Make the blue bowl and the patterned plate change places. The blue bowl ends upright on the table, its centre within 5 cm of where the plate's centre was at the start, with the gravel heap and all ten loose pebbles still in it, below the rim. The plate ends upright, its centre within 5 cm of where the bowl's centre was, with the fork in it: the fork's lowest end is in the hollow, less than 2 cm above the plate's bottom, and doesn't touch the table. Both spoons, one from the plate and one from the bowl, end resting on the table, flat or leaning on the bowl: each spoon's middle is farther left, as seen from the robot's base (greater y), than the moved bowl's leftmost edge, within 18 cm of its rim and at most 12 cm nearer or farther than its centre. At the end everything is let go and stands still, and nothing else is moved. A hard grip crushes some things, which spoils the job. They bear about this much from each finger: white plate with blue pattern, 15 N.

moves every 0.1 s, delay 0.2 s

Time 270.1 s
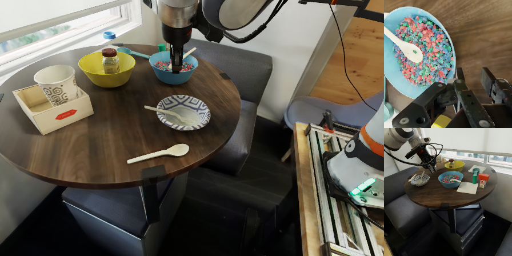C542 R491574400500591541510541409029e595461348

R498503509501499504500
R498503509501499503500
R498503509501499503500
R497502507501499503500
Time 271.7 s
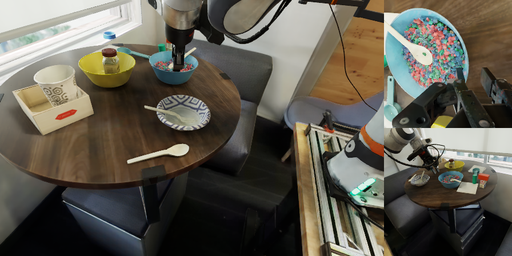C542 R491575405496590543508544410029e595461349

R499507504
R499515508
R498521511
R497527513
R495528513
R495522510
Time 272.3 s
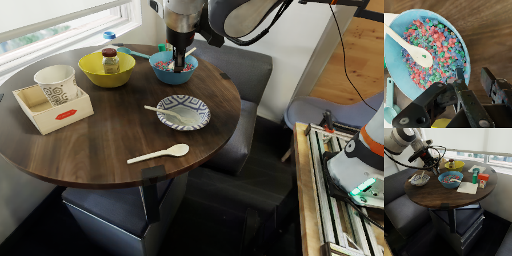C542 R492578407496590543508543410029e594462350

R495516507
R494511506
R494507505
R494505505
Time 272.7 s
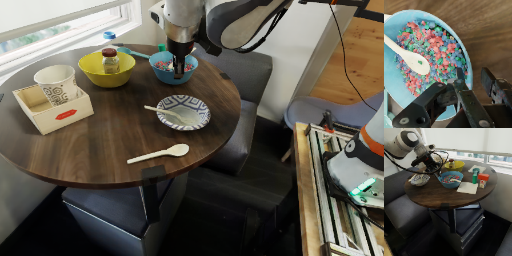C542 R492584409496590543509543410029e590463351

R494504505
R494503505
R494502505
R494502504
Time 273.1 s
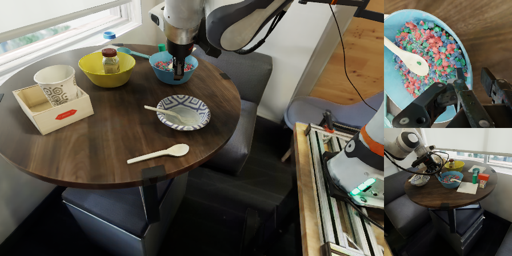C542 R492585409496590543508543410029e590464351

R494502504501500500471
R494502504501500500471
R495502503501501500474
R497501502500501500484
R498500501500500500493
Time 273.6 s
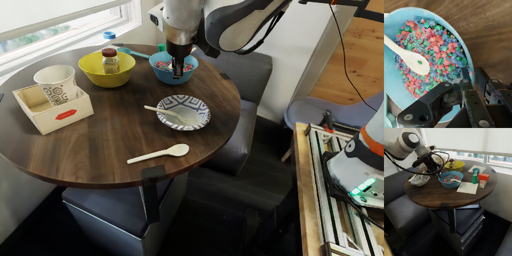C542 R491586410496590543508543410012e589464351

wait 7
R500497500
R500495500
R500489500
R500483500
R500480500
R500478500
R500479499
R502480499
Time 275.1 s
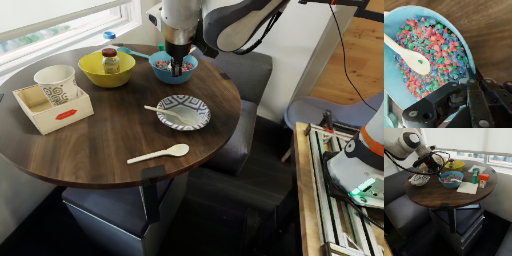C542 R490586410496590544508544410003e588465351

R503481498
R503482498
R503482498
R503482498
R503483497
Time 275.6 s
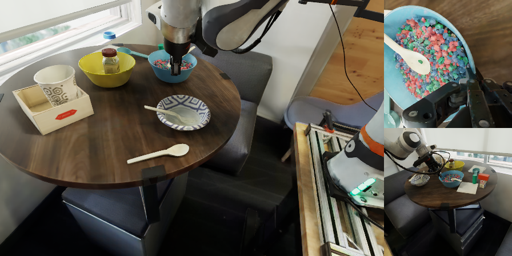C542 R490585411495590544508544411003e588464351

R503486496
R503492497
R503498498
R503503498
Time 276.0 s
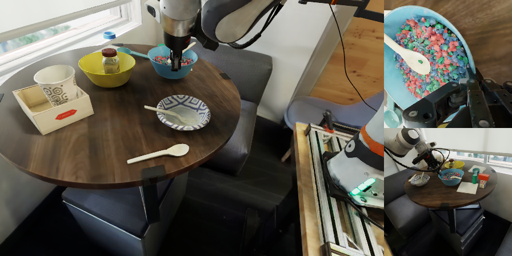C542 R490580411496590544508544411003e590464351

R503505498
R503505499
R501503499
hold
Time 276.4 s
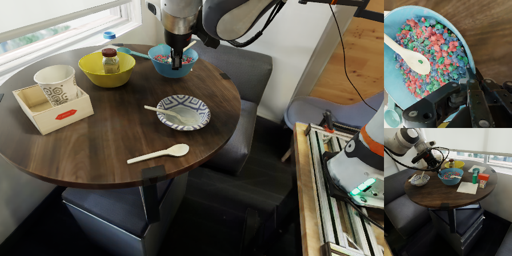C542 R490580410496590544508544410003e591463351

hold
R498500500
R498500500
R501500499
R504500497
R512500492
R520499487
R531498480
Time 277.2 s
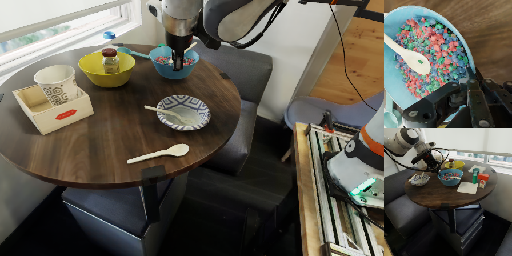C542 R491581410497590543509543410003e592463351

R538497476
R533496479
R535495478
R537495477502501502498
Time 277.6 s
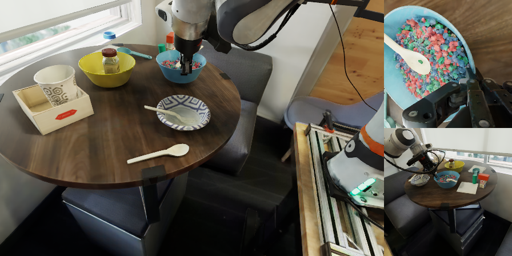C542 R499582405498591542510542410003e597460350

R532495480502501502498
R535495478502501502498
R538495477502501502498
R533494481503501502498
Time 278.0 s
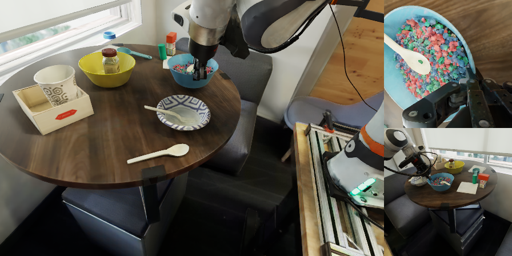C542 R509582399498591542510542410003e606457349

R536494479503501502498
R538493479503501502498
R533493483503501502498
R532492484503501502498
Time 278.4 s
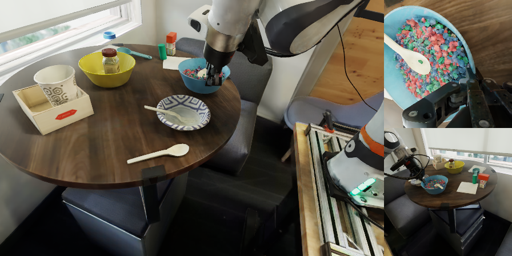C542 R518582393497591541510541409003e616456348

R529492486503501501498
R524492489503501501498
R520495492504502501498
R516497495504502501498
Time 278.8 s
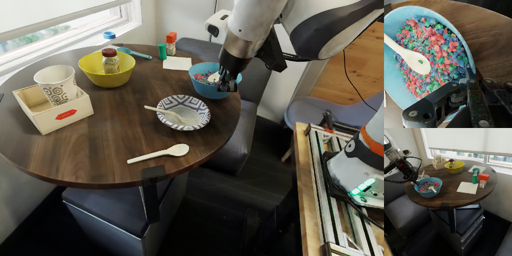C542 R527582387497591541510541409003e624455347

R512498497504502501498
R508500500504502501498
R504501502504501501498
R501502503504501501498
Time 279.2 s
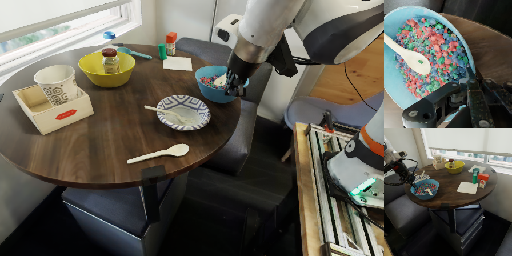C542 R532584384497591541510541409003e629455346

R498502503503501502498
R497503503503501502498
R496505503503501502498
R496505503503501502498
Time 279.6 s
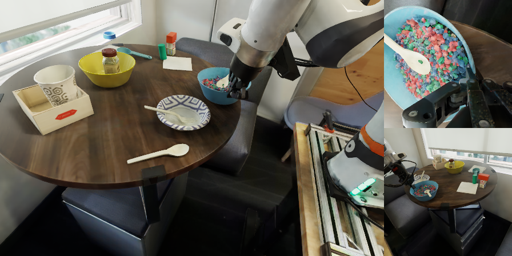C542 R534585384497591541510541410003e629455346

R495504503502501502498
R495504503
R495504503
R495504503
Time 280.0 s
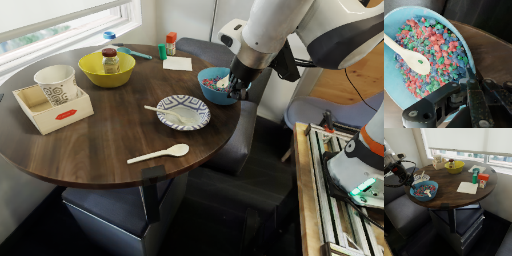C542 R534585384497591542510542410003e629455346

R495504503
R496503503
R497502503
R498502503
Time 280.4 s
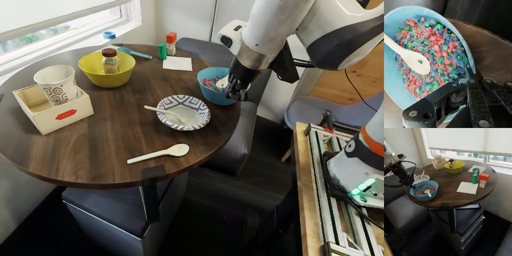C542 R533586384496590543509543410003e629455346

R498501503
R498501502
R499501502
hold
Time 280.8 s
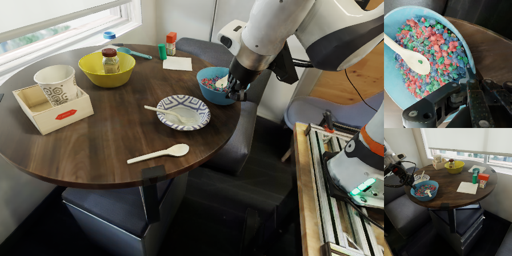C542 R533586384495590543508543410003e628455346

hold
hold
hold
hold
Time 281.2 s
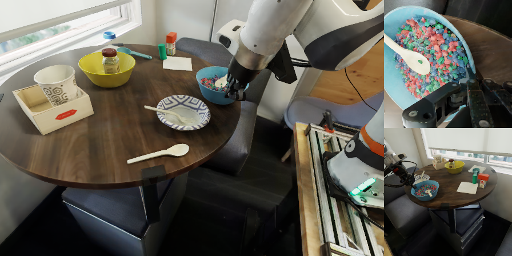C542 R532586385496590543508544410003e627455346

R501501500500500499528
R501501500500500499528
R501501500500500499526
R502501499500500499516
R503501498500500499507
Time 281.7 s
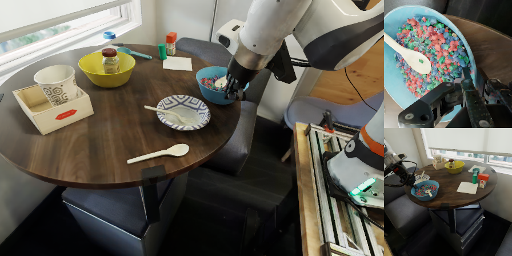C542 R532586385496590544508544410018e627455346

R502500498
R502500498
R502500498
R502500499
R503500499
R503500499
R502500499
R502495497
R502490494
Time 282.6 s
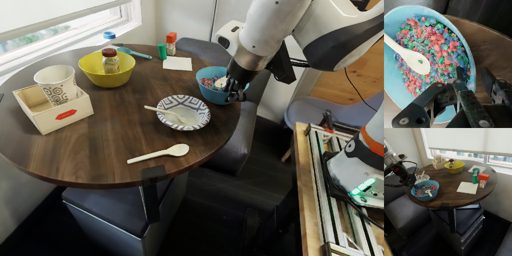C542 R532586385496590544509544411030e627455346

R501476487499502500500
R500463481498503501500
R495460474496508501507
R491463470493513501507
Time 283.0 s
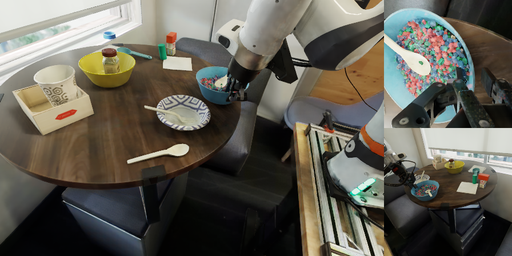C542 R533584384498590544507544411030e628455346

R488475471491518501512
R484485473490521501506
R482494475490523501511
R480500475490524501506
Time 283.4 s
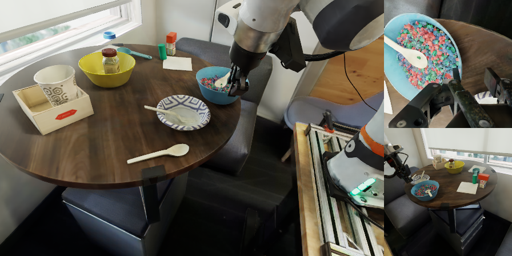C542 R531574376502592539494539408041e633455345

R478503476490525501512
R477503476490525502508
R476503476491526502513
R476503476491526503506
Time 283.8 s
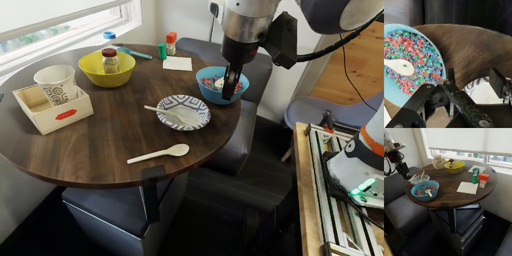C542 R527573369508596528471529409053e628455345

R477503476491526504511
R477504476491526504506
R477505476492526505512
R476506476492526506508
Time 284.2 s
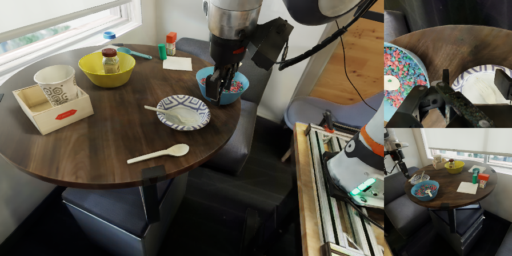C542 R521574363510598517448520417065e622455345

R476508477493525507512
R476509479493523507506
R478508483495519506505
R480507486495516506506
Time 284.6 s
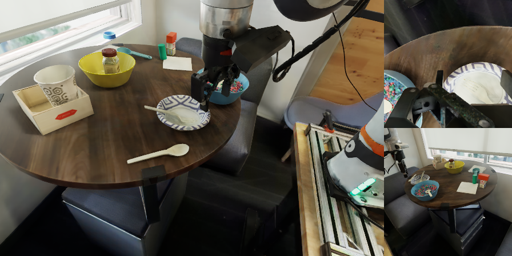C542 R517575356509599508428512431078e618455344

R481506487496513506506
R483506489497512506505
R484505489497511505500
R486505490497510505500
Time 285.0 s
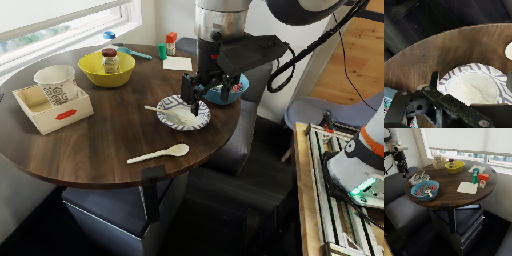C542 R514577352506600504419507442087e616455344

R486505491497509505500
R486505491497509505500
R489505493498507504500
R491504495498505504500
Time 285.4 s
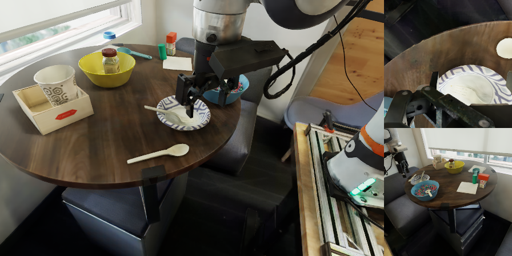C542 R512578350504600502414504449087e615455344

R492503496498504503500
R493503497498503503500
R493503497498502503500
R493503497498502503500
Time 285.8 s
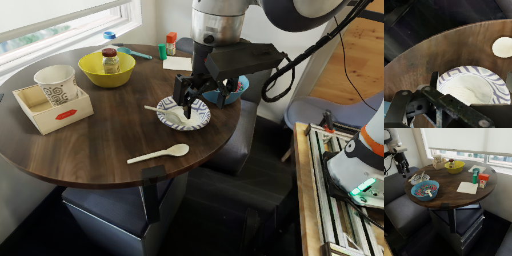C542 R511578349503600501412503452087e614456344

R495503498499502502500
R498502499
hold
hold
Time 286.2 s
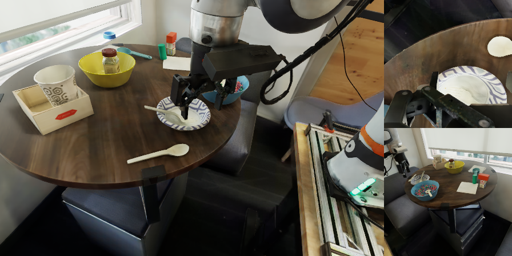C542 R509579348501600500411501454087e613456344

hold
hold
hold
hold
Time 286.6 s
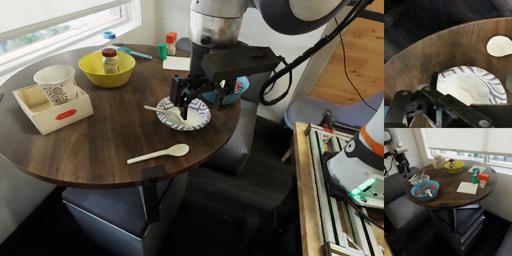C542 R509579348500600500411500454087e613456344

hold
R501504499
R502510499
R503522497
R503533495
R503540494
R503542493
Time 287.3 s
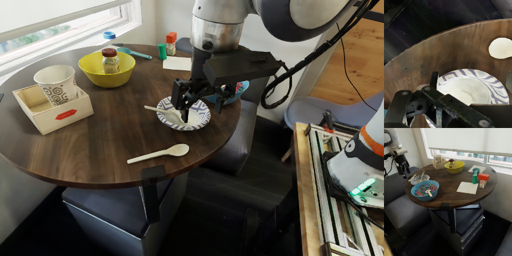C542 R510582348500600500411500454087e612456344

R499534498
R496526502
R493514507
R491507512
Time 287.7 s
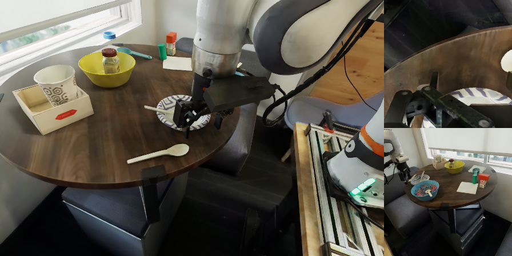C542 R511593347500600500411500455087e606457343

R488502516
R484500519
R477500526500502500500
R471501532499504499500
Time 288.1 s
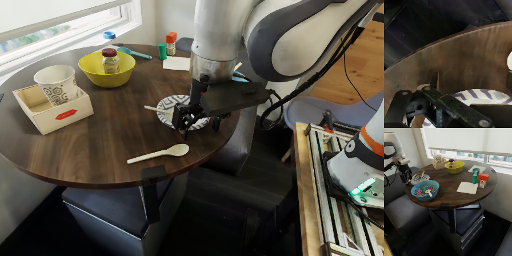C542 R510596349500600500410500456087e603458344

R468502538499507499500
R466503541499508498500
R468503543499509497500
R470503543499510497500
